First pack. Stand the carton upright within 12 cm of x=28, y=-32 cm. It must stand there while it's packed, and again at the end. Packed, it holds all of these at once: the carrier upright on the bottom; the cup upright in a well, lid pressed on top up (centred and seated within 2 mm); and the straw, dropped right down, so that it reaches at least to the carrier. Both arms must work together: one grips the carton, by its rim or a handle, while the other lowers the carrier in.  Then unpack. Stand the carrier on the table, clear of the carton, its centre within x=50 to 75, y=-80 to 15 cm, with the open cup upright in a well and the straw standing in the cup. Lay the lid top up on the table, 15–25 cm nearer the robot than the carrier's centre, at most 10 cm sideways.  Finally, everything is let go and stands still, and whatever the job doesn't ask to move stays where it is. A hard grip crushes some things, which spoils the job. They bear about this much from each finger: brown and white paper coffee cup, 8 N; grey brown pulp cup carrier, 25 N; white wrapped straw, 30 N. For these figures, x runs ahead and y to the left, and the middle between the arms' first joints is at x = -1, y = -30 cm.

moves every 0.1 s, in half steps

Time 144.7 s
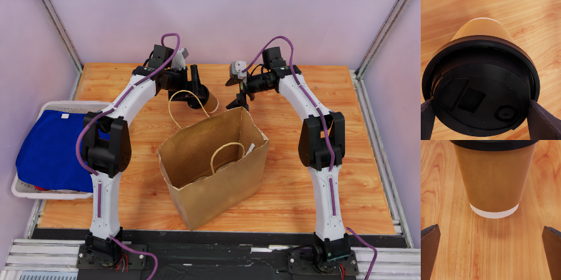C559 R513709420409541508498477597085 L490709421556570544583449475071

L521488505
L522492506
L520496507504500498490
L515500507
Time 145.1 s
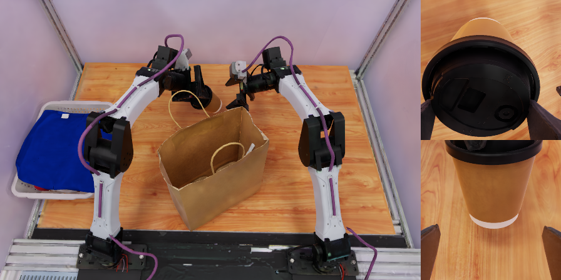C559 R513709420409541508498477597085 L493710421557570544582449475071

L513504507
L513500507501498497490
L512496505
L509494504
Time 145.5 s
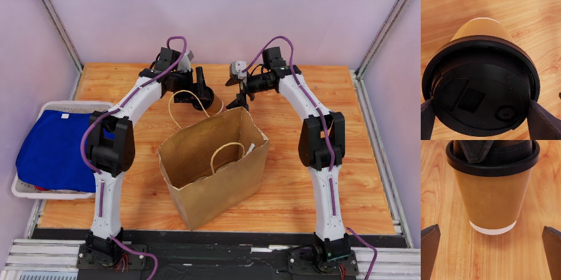C559 R513709420409541508498477597085 L494712421556570544582449476071

L506492503
L505490504
L502490504
L502490504
L502490504
L502490504
L504490503
L502490504
L502490504
L502492504
L502490504
L502492504
L502492504
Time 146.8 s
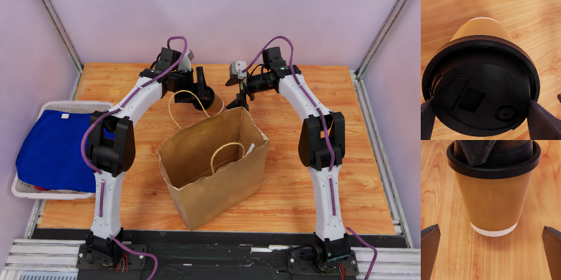C559 R513709420409541508498477597085 L495712421557570544582448476071

L501492502
L501494502
hold
hold
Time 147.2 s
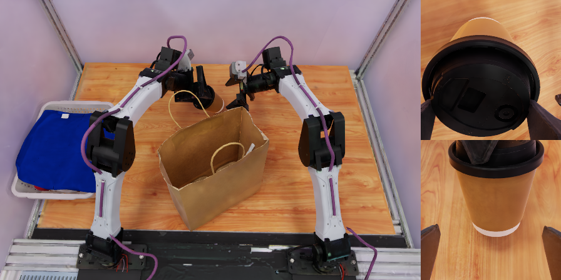C559 R513709420409541508498477597085 L495711422557569545582448476071

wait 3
R482510510502500499500
R467520518
R452528524506500499500
R442536523
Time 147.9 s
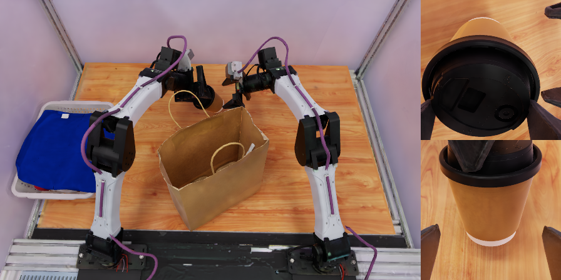C559 R509712422409542507497476597085 L495711422557569545582448476071

R443532517
R449522519
R466508516504502500500
R470504516505502502500
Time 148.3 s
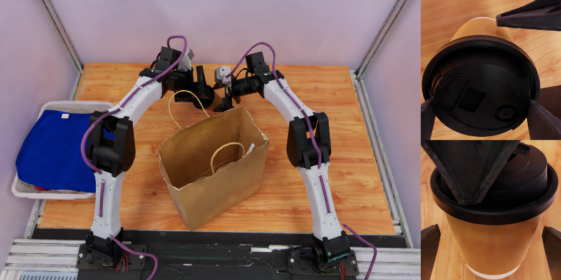C559 R501717423410542507496476597085 L495711422557569545582448476071

R473502513
R475506509
R473508508
R474508507
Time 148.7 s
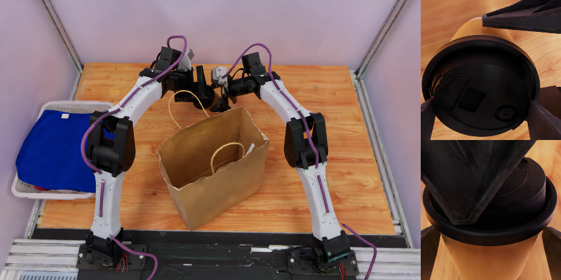C559 R498718424409542507496475597085 L495711422557569545582448476071

R477508508
R477508508
R480502509
R485500506
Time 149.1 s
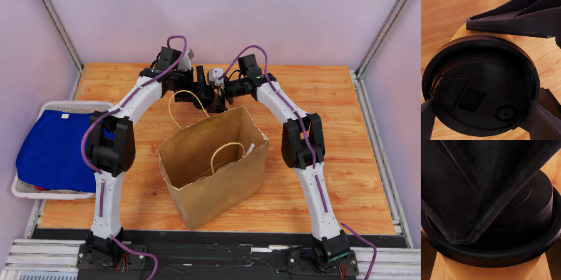C559 R496719424410542507496476597085 L495711422557569545582448476071

R490498503
R494498501
R495500498
R496502497
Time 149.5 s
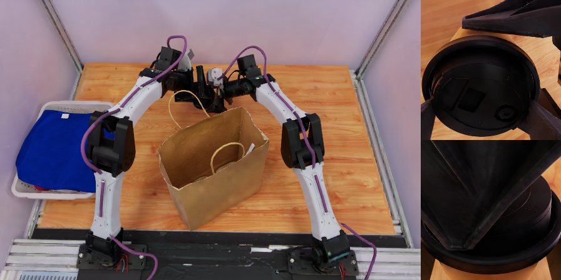C559 R495720424409542507496475597085 L495711422557569545582448476071

R496498497
R496494497502502499495
R496494497502502499495
R496492497502502499495
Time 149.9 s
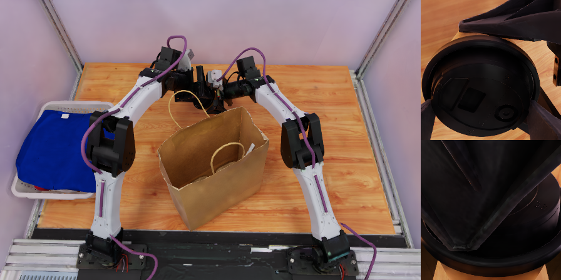C559 R495722424410542508497475597081 L495711422557569544582448476071

R497484499
R497482499
R499480498
R499480498
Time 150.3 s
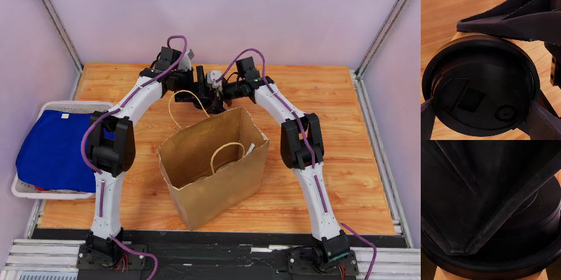C559 R495722424410543508497475597080 L495711422557569544582448476071

R499480498
R501484497
R502492499
hold
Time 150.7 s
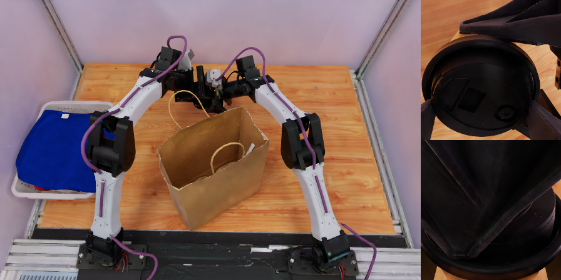C559 R495720424410543509497474597080 L495711422557569545582448476071

hold
hold
R502498499498498501506
R502498499498498501506
R500498500500498500505
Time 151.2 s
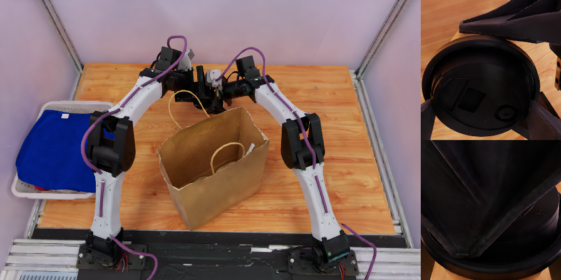C559 R495720423410543508497475597084 L495711422557569545582448476071

R499496503
R499494503
R499498503
R501502502501500502492
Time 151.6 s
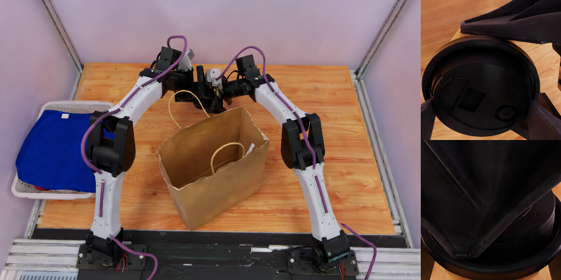C559 R495719423410543508497475597084 L495711422557569544582448476071

R501504502501500502492
R501504502501500502493
R499504503
R499504503
R499504503
R499504503501500502507
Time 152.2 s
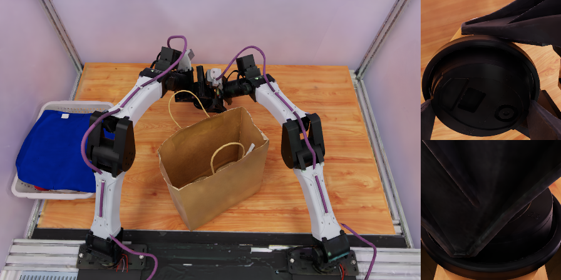C559 R495719423410542508497475597080 L495711422557569544582448476071

R499504503
R499504503
hold
hold
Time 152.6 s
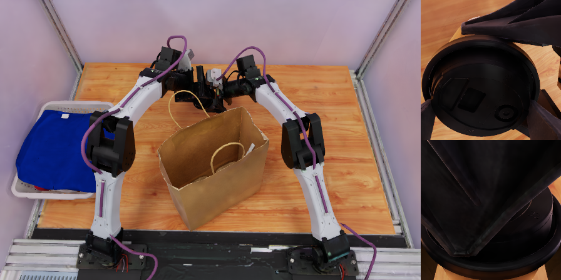C559 R495719424409542508497474597079 L495711422557569545582448476071

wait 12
R500502500499500498514
R500502500499500498506
R500502500499500498505
R502504499
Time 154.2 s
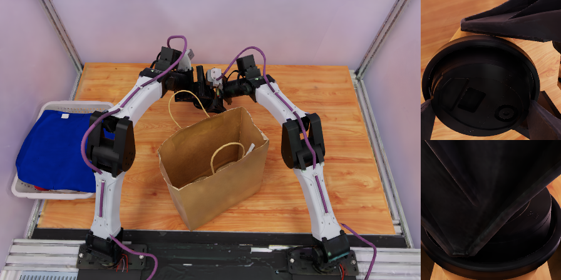C559 R495719424409541509497473596084 L495711422557569545582448476071

R502504499
R501504497
R501506497499500498493
R501506497499500498493
R501506497499500498494
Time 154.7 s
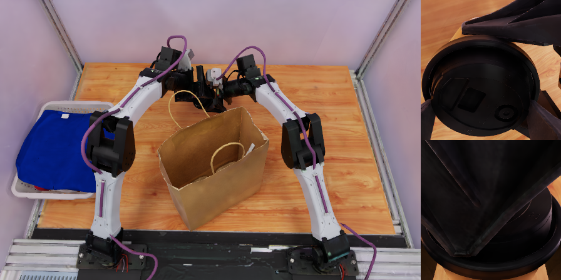C559 R495719424409542508497474597080 L495711422557569545582448476071

R502506499
R500504500
R500504500
R500504500
R500504500
R500504500
R500504500
R500504500
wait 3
L496494497
L493488495
L486478492
L484470488
L476458486
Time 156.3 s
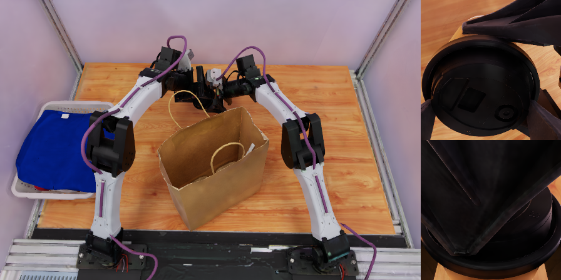C559 R494719423410542508496474597080 L494711421556570544582448476071

L470444482
R505502504 L473446485
R508502507 L480448488
R512504509 L487454493506504499490
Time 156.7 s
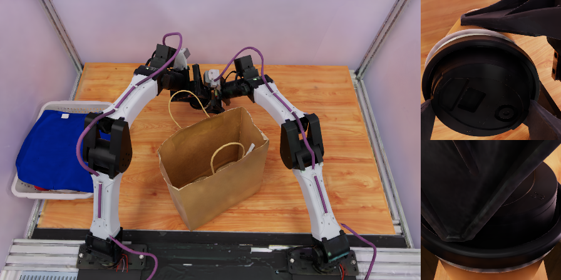C559 R493719423410543508496474597079 L492707419557570543582448477071

R506500503 L492468498506504499490
R505498502 L492480502
L491482505
L491482505505500502490
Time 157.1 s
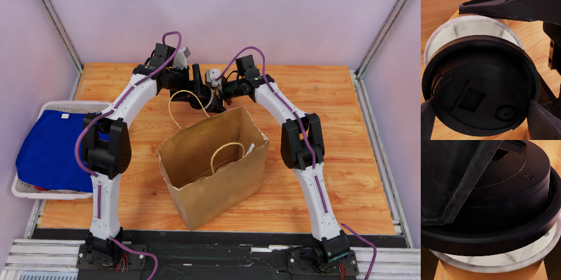C559 R495720424410543509497474597079 L492706419557570542582448476071

R496498497 L492480507505498502490
R496498497 L494482506
R498498496 L497488504
R498498496 L497498504
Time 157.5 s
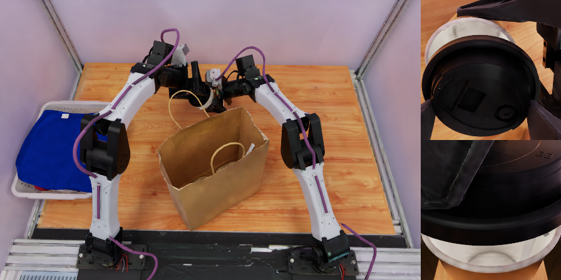C559 R495719424410543509497474596079 L491703419558569544581448474071

R498498496 L497506504
R498500496 L497508504
R498500496 L497508504
L497508504
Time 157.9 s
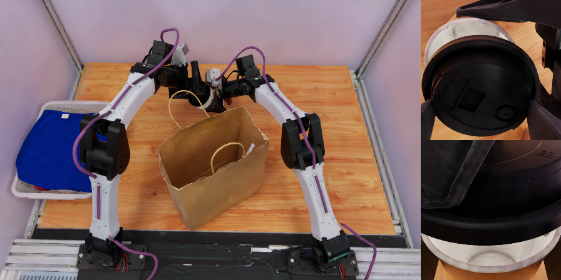C559 R494719424410542509497474596079 L491703419558569544582448475071

L497508504
L498508501
L500506500
L500506500
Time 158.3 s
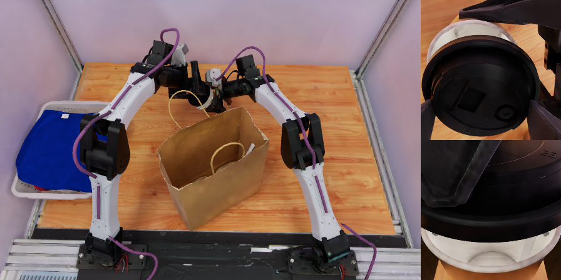C559 R494719424410542508497474596079 L491703419557569545582449475071

L500506500
L502506499
L500506500
L500506500
L500506500
L502506499
L474516498500500500490
L445526496501500502490
L418536492504500503490
L433518491505504502490
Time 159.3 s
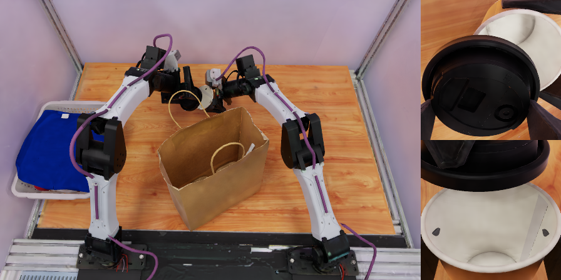C559 R494719424410542508497474596079 L481711419553573544585450480071

R505486493497504504500 L451486472517508502490
R511470487496506509500 L469462451528512505490
R514448483495508512500 L465460428530512509490
R510418492502508512500 L476458447529510507490
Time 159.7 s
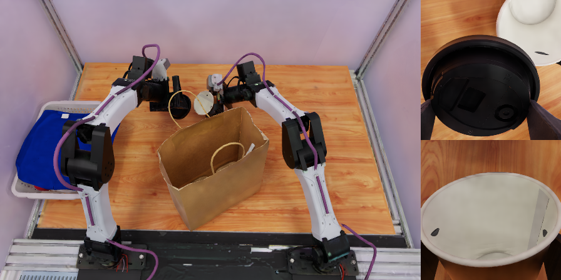C559 R496724420409541507498480598079 L474710410551572547586455476071

R511400496503508514500 L472464456525510512490
R509388495508508519500 L462482452519510517490
R510382490506508519500 L451500431510510522490
R506388494508506519500 L458498441508510519490
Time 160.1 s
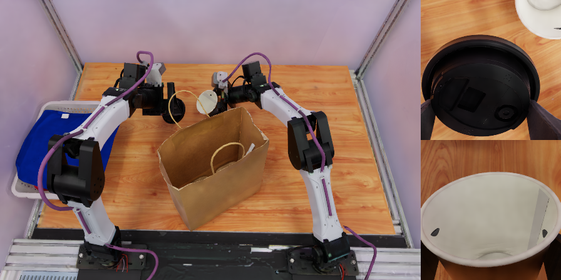C559 R498719418408538509503484599079 L469706403549571551587462469071

R505380497511508519500 L458496436502512520490
R506384494511508519500 L456504428496516523490
R511388487506508519500 L447518408488518527490
R508394493510506518500 L457522417486514524490
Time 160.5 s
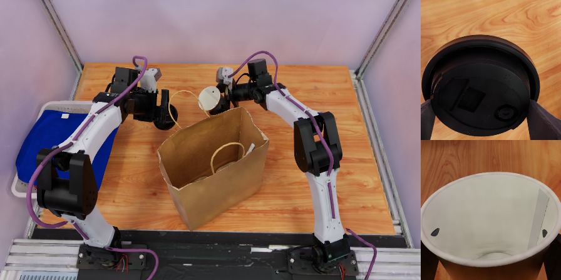C559 R500712416406532512507485599079 L463704395545574550588471463071

R509386495509508520500 L457524414482516526490
R510384490509508520500 L457532409479518528490
R513386486506510519500 L457538405475520530490
R516372484506510524500 L462558405471520534490
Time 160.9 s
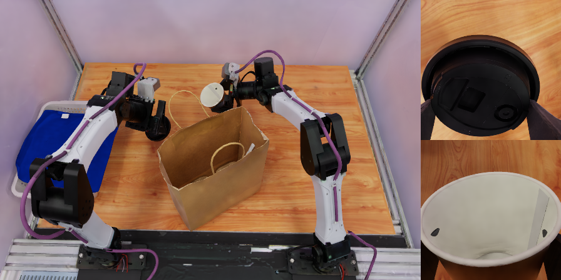C559 R502705414405527515512488599079 L458706385540582542588478459071

R519360481507512526500 L471572409469522540490
R513378486508510523500 L480566426474518532490
R513382486509510520500 L498578442474518532490
R512388489509510520500 L512588459476516531490
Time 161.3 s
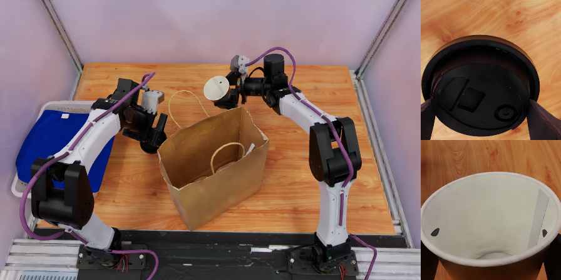C559 R504694412404519519518491598079 L455713378530590532588487454071

R516396484504510520500 L519606469473514533490
R519384481505512522500 L519620472473512531490
R520374478506512524500 L511616478480508527490
R518382483507512521500 L503588485487504518490
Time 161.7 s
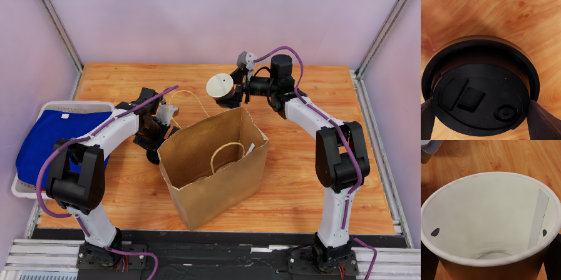C559 R506687409403512522522496597079 L458728375519596520586493450071

R518380483507512521500 L500564488493502513490
R516390484506512519500 L502546492497502506490
R517400481503512519500 L502542487
R514414488506512515500 L502538483495502503490
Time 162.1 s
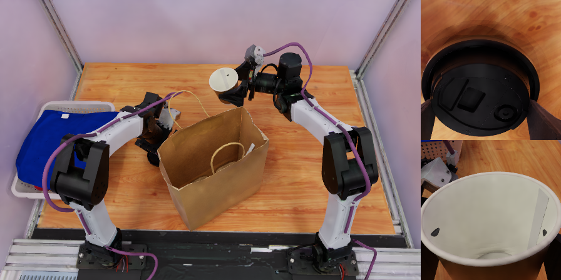C559 R508678406403506525525499597079 L458733376517596521586496450071

R513416491508512514500 L503532480493502504490
R512422493507512512500 L503526480493502504490
R515426494507512512500 L503522480493502504490
R515426494507512512500 L502524478491502505490
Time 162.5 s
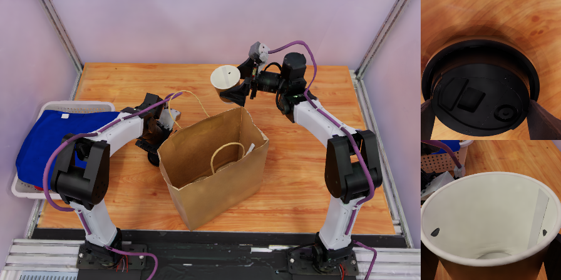C559 R509674404403502525526502597079 L458734377517596522586497450071

R515428494508512511500 L502524478490502503490
R513430495508512511500 L502522478490502503490
R513430495508514511500 L500514484494500501490
R512432498509514509500 L500504491
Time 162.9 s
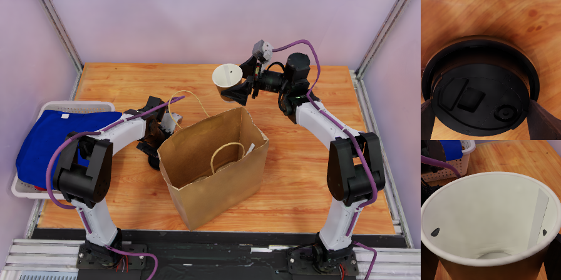C559 R510671403404500526526504596079 L458736375516597519586496449071

R512438500509514509500 L499500494
R510442501510512506500 L499500494
R509448504510512506500 L500500496
R509450504510510506500 L499500494
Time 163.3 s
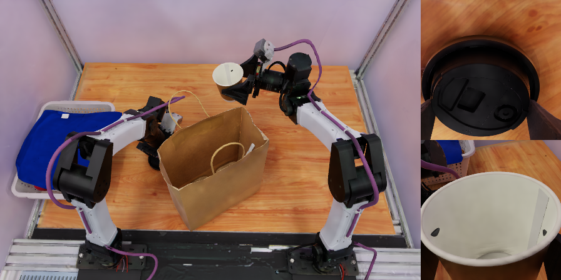C559 R510669403404499527527504596079 L458736375516597519586496449071

R509452504510510506500 L499500494
R509450504510510506500 L500500496
R508454502509510504500 L500500496
R505464502508508502500 L500500496
